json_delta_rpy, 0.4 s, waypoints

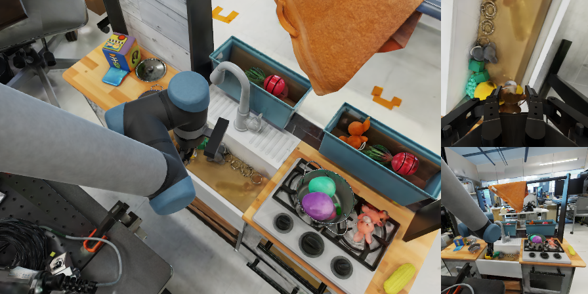R 588 -92 32, -2 10 -99, -95 -32 -2, 37. Camera 358 -390 772, 35 29 -89, 64 -77 0

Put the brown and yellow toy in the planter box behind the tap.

{"arm": {"position": {"x": 46.5, "y": -1.6, "z": 156.7}, "rotation": {"roll": -13.0, "pitch": -13.0, "yaw": 12.6}, "grip": 0.00}}
